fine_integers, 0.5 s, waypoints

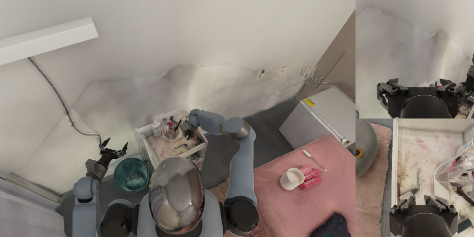R 585 -58 107, 5 18 -98, 88 46 13, 22. L 418 317 427, 92 -28 -27, -28 -96 3, 103. Camera -101 -11 1398, 55 1 -83, -2 -100 -2
58535,-5752,10666,-15763,-26465,-2792,2177,41786,31668,42698,23413,-3127,17676,10320

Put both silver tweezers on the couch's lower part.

57087,-2538,10187,-15444,-26477,-2917,2220,41786,31667,42698,23413,-3127,17676,10320
